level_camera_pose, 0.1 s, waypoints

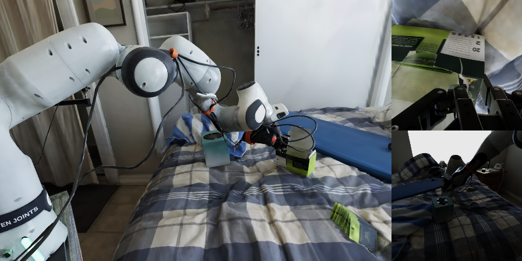R 334 414 794, 48 86 17, -61 19 77, 23. Camera 576, -3 35 94, 100 8 0
R583604449548586517439519577023

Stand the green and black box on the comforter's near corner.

R585605449547586517438518576022
